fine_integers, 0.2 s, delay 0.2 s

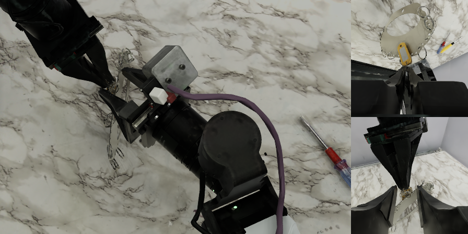R 362 165 207, 36 93 5, 93 -36 3, 34. L 368 192 205, 13 -31 -94, 80 -52 29, 2. Camera 134 -4 755, 36 14 -92, 37 -93 0
36221,16472,20667,-14226,-10022,-15263,3407,36780,19153,20469,24754,12966,-383,180

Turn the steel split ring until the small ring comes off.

36485,17299,17949,-14729,-10141,-14631,3506,36775,19135,20482,24746,12961,-391,0
